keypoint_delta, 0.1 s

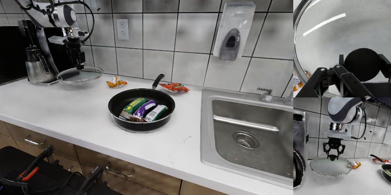R -408 246 851, 1 100 1, -82 0 57, 59. Camera 362, 0 47 88, 100 -1 0

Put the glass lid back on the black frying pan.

R525460478464501521531501474
